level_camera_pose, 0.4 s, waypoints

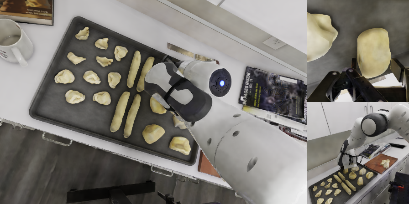R 303 691 303, 1 89 45, -86 -22 46, 60. Camera 724, 31 93 21, 95 -32 0
R576673326501589545414478546060

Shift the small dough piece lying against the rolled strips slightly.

R567656320502589545414478546060
